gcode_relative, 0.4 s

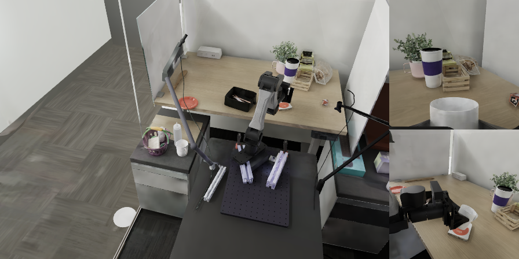R 144 -470 318, 23 -97 3, -97 -23 0, 67. Camera -665 928 1354, 58 -48 -66, -65 -76 -1

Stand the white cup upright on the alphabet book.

G91 G1 X-0.2 Y-1.1 Z-10.2 A0.0 B0.0 C0.0 S63.0
